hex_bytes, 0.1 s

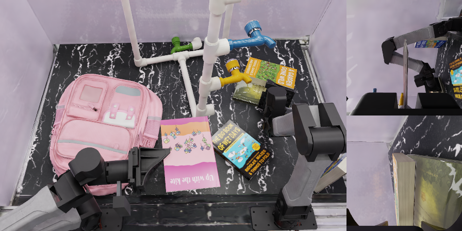R 333 896 649, 37 38 85, -14 93 -35, 55. L -38 672 289, 100 1 7, -1 100 -1, 3. Camera 953, -2 86 51, 100 3 0

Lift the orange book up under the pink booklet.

8037F983B80F806811439800800800800800800FFF
